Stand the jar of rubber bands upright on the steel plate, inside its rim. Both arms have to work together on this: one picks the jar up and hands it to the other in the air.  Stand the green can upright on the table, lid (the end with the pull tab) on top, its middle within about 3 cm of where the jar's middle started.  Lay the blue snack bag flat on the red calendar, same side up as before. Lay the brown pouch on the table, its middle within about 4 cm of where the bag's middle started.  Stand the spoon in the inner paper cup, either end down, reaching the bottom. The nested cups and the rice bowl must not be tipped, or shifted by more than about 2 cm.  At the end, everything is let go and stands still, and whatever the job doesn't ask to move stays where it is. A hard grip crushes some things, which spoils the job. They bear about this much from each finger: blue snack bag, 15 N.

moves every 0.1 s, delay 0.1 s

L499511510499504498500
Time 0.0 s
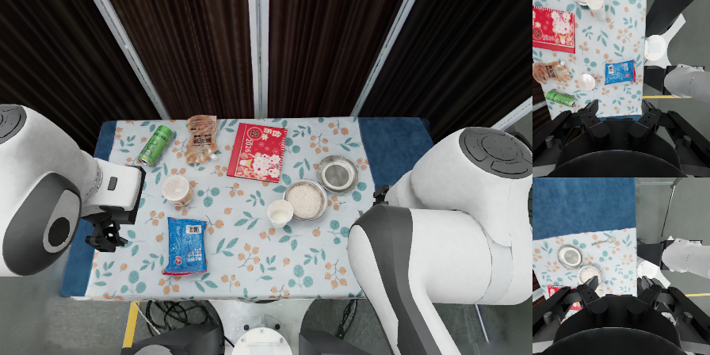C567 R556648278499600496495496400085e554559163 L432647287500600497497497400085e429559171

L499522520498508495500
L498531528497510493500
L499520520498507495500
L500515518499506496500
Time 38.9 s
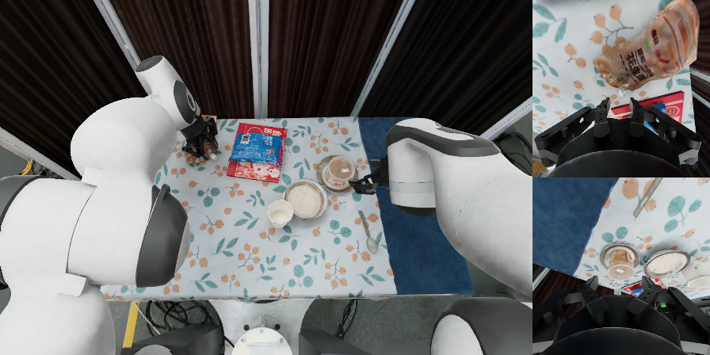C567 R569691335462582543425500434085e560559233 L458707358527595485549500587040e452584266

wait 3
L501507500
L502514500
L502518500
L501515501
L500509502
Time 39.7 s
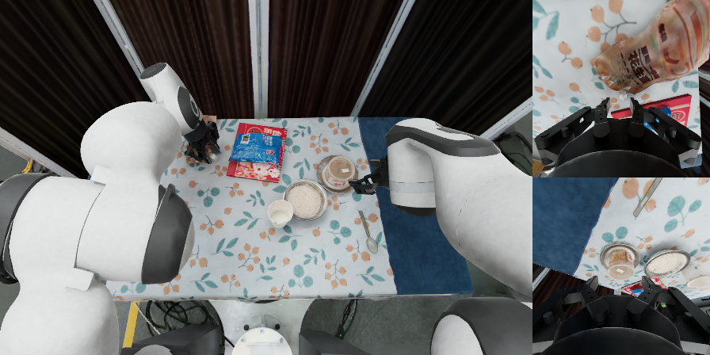C567 R569691335462582543425500434085e560559233 L459712357527595485549500587040e452586267

L500504502
L500506502
L501507502
L500509502
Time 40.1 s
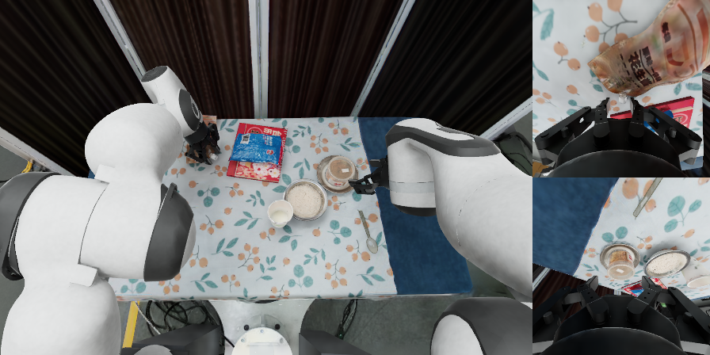C567 R569691335462582543425500434085e560559233 L459714357527595485549500587040e452587268

L500509501
L499508501
L499507501
L499506501
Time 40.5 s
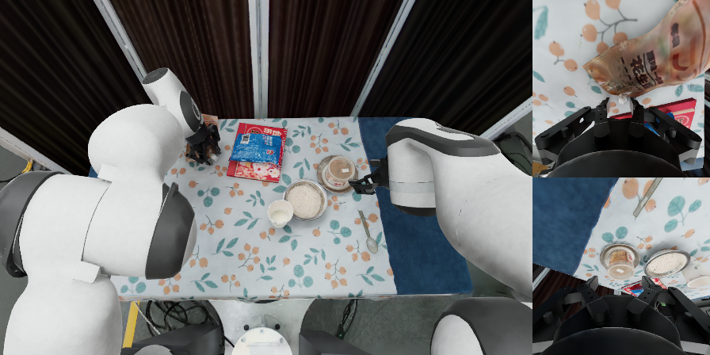C567 R569691335462582543425500434085e560559233 L459716357527595485549500587040e452588269

L500502502
L501499502
hold
L500500500500500500460
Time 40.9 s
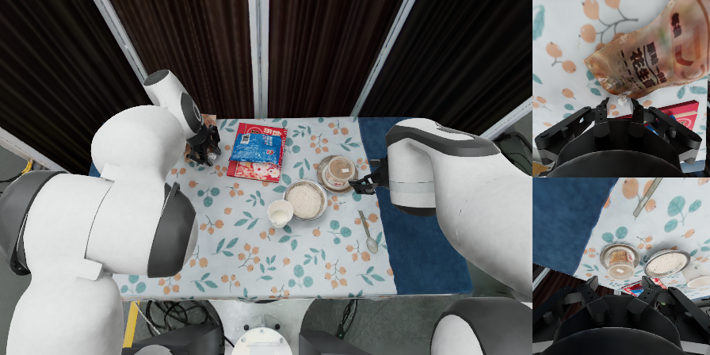C567 R569691335462582543425500434085e560559233 L459717357527595485549500587040e452589270

L500500500500500500460
L500500500500500500463
L500500500500500500472
L500500500500500500481
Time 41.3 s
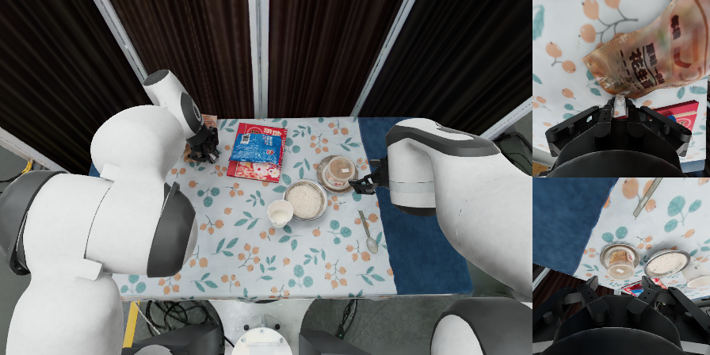C567 R569691335462582543425500434085e560559233 L459717357527595485549500587018e452589270

L500500500500500500483
L500500500500500500483
L500500500500500500483
L498492493500503500490
L495484486500507500490
L491486473500511500490
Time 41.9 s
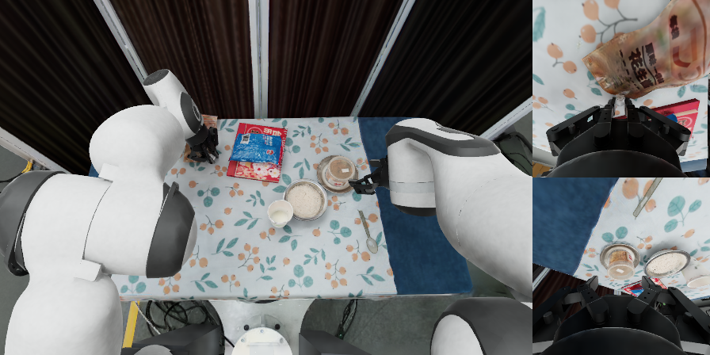C567 R569691335462582543425500434085e560559233 L459716356527595484552500586017e452588269

L487493467500514501490
L490502473500510501490
L491501476501511501490
L489498473501514500490
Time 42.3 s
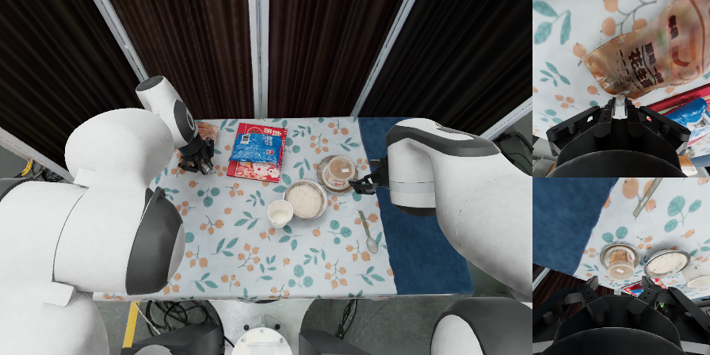C567 R569691335462582543425500434085e560559233 L455713345523595479566500575017e451581264

L490498475500510500490
L489498475501510500490
L489499472501514501490
L491499474501510501490
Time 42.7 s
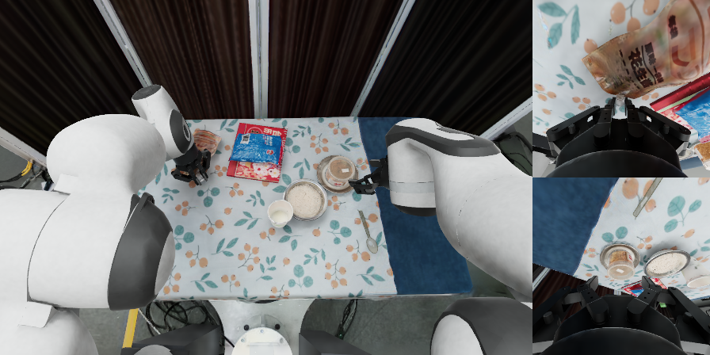C567 R569691335462582543425500434085e560559233 L451713334520595475578500562017e449576260

L490498475501510500490
L488498473501514500490
L490500475500510501490
L491500474501510501490
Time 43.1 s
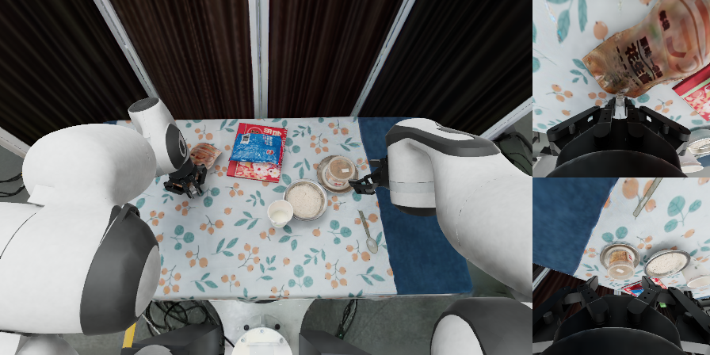C567 R569691335462582543425500434085e560559233 L447713323515595473588500548016e447571255

L489500472500514500490
L490499474500510500490
L489498475501510500490
L489499473501514500490
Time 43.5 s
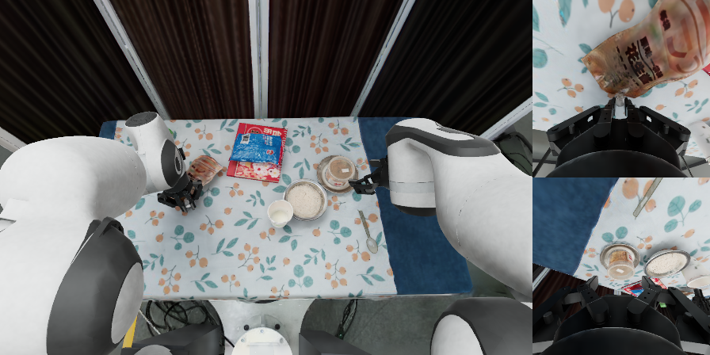C567 R569691335462582543425500434085e560559233 L443713313511595471594500533016e446567250

L491500474500510501490
L489499474501510501490
L488498472500514500490
L491499474500511500490
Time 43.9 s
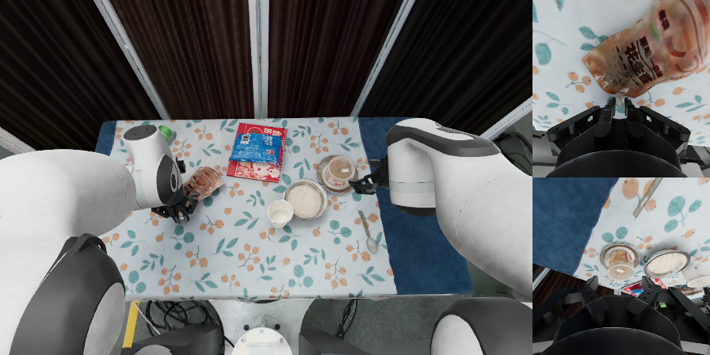C567 R569691335462582543425500434085e560559233 L439713303505595469599500516016e443564245

L490499475501510500490
L489499474501513500490
L491500474500510500490
L490499474501511500490
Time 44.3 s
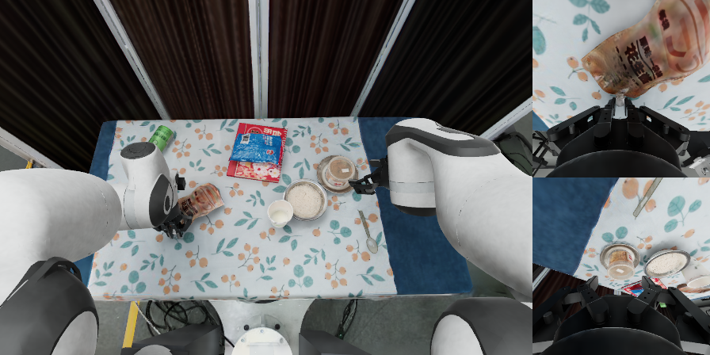C567 R569691335462582543425500434085e560559233 L436713291500595469600500499016e440560239

L488499474501514500490
L491499474501510500490
L492499477501508500490
L492500483500509501490
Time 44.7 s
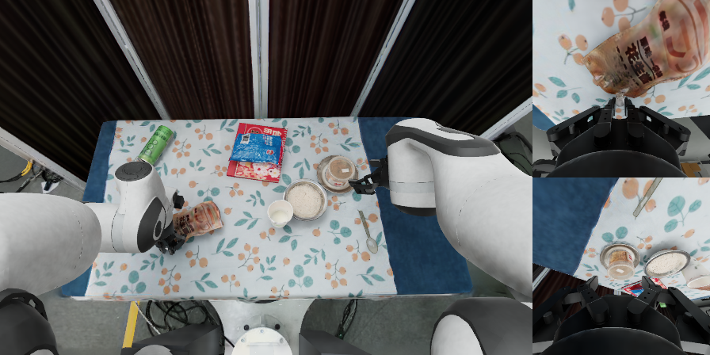C567 R569691335462582543425500434085e560559233 L432713281495595470599499483016e436557233

L493500482500508501490
L494500485500506500490
L496499489501504499490
L497502493501503500490
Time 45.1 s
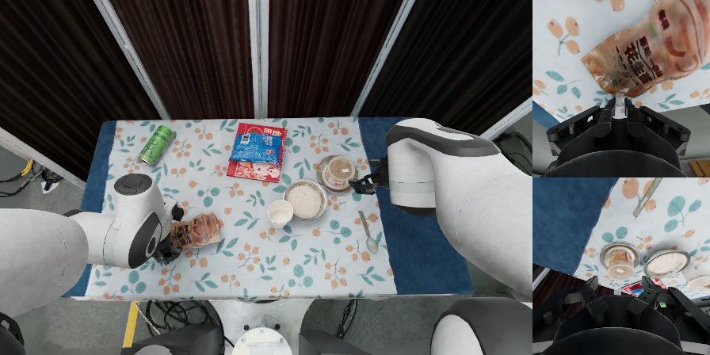C567 R569691335462582543425500434085e560559233 L429713275492595470596500473016e434556229

L497505494501503500490
L497506494
L498507495500502500490
L498506495500503500490
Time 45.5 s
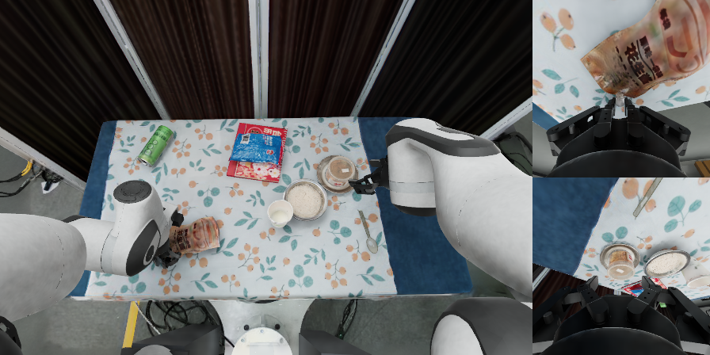C567 R569691335462582543425500434085e560559233 L429714273491595471595500469016e434555229

L498507495
L498505495
L499503497
hold
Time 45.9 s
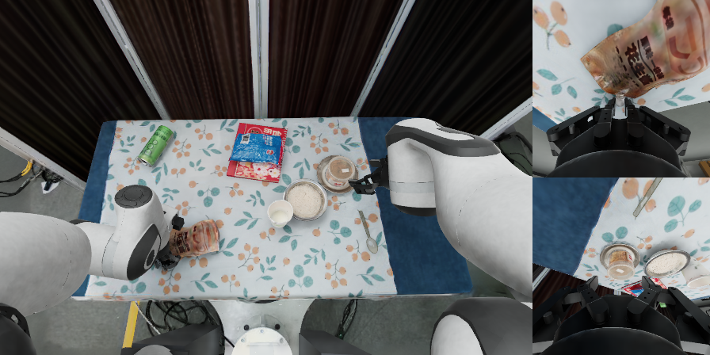C567 R569691335462582543425500434085e560559233 L428716272490595471594500467016e435556231

hold
hold
L500500499499501500524
L500500499499501500524
L500485499500500500524
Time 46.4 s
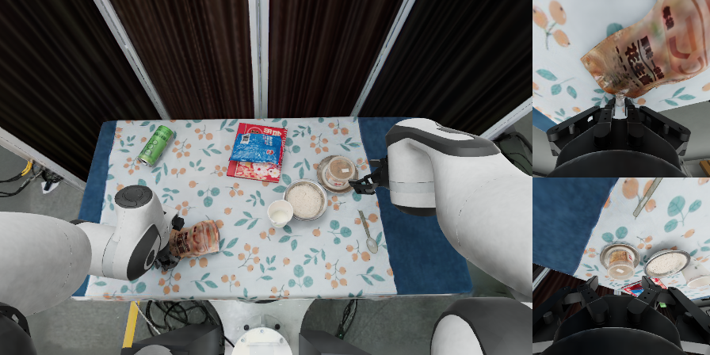C567 R569691335462582543425500434085e560559233 L428716271490595471594500467020e434556229

L500470501500500500516
L500458500500500500507
L498460498
L498480498
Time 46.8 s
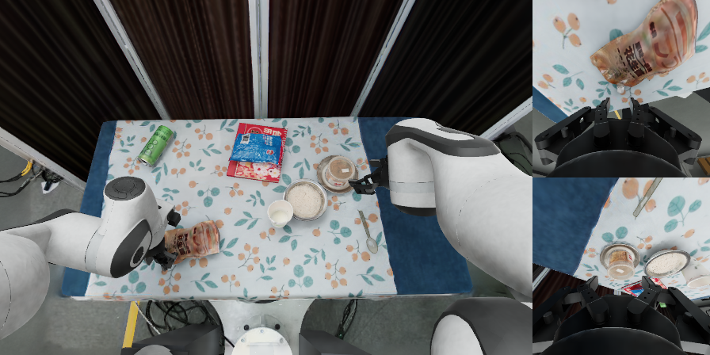C567 R569691335462582543425500434085e560559233 L428704272490595471594500467040e426553218

L500495498
L500503499
hold
hold
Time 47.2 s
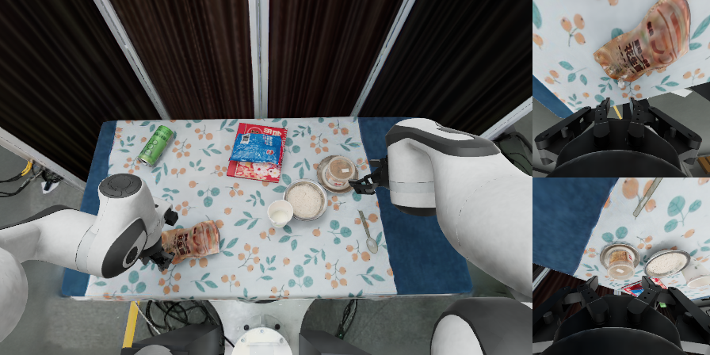C567 R569691335462582543425500434085e560559233 L428701271489595471594500467040e423552212

hold
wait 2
L496497515503500498540
L493495529506500497540
L490494537507501497540
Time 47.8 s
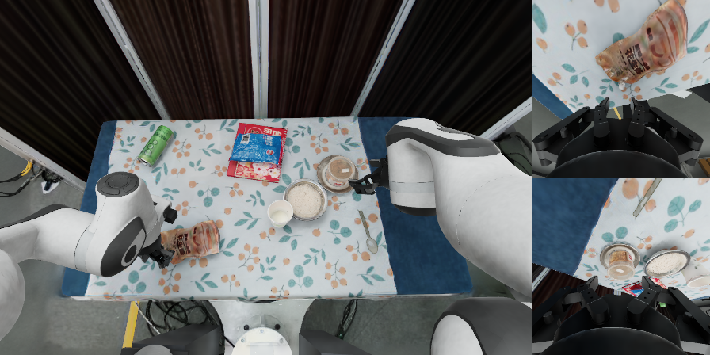C567 R569691335462582543425500434085e560559233 L427700275491596474594500467047e423552213

L490498534506501498534
L492500535507501497525
L491500535507501497516
L491500535507501497507
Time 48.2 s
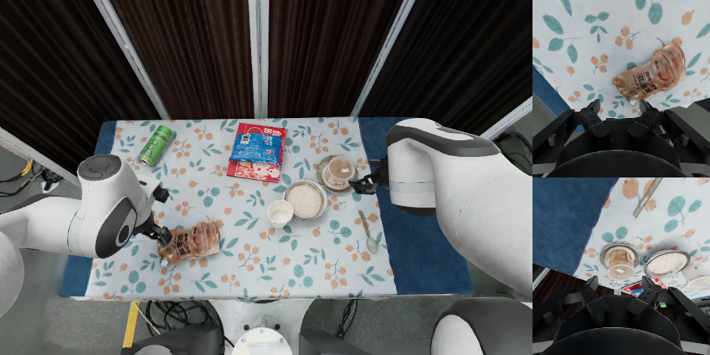C567 R569691335462582543425500434085e560559233 L423699289495599484594500466082e425553217

L491501536507501497500
L491502536507501497500
L491502535506502497500
L492501535507502497500
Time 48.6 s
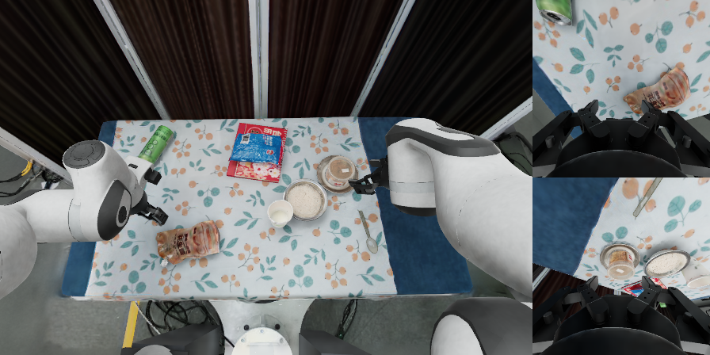C567 R569691335462582543425500434085e560559233 L420698304498600494593499464085e428554225

L491501536507501497500
L490502535507501497500
L492502536507501497500
L492502536507501497500
